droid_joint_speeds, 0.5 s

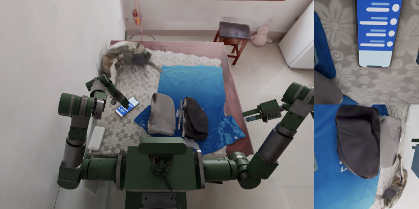R joints 55 76 -137 -102 -138 96 108, 275 -476 235, -3 79 -61, -4 61 79, 82. L joints 119 -110 -77 -106 -42 -50 73, 416 224 126, 11 -13 -99, 70 72 -2, 86. Camera -115 30 1073, 48 -2 -88, 0 -100 2

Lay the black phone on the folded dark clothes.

[0.00, 0.00, 0.00, 0.00, 0.00, 0.00, 0.00, 0.04, -0.01, -0.02, 0.08, -0.03, -0.09, 0.00, 0.15, 0.00]
